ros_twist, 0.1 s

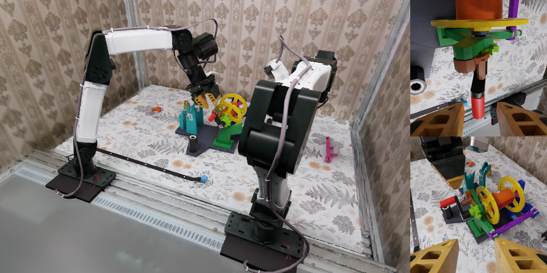R 267 -207 272, 42 79 -45, 89 -46 1, 31. L 293 -36 208, 0 -48 -88, 3 -88 48, 29. Camera -405 -304 598, 76 31 -58, 38 -92 0

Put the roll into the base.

right_twist: {linear: {x: -0.020, y: -0.035, z: 0.006}, angular: {x: -0.01, y: 0.08, z: 0.00}}
right_gripper: {position: 0.032}
left_twist: {linear: {x: 0.010, y: 0.047, z: 0.082}, angular: {x: -0.03, y: -0.17, z: -0.05}}
left_gripper: {position: 0.030}
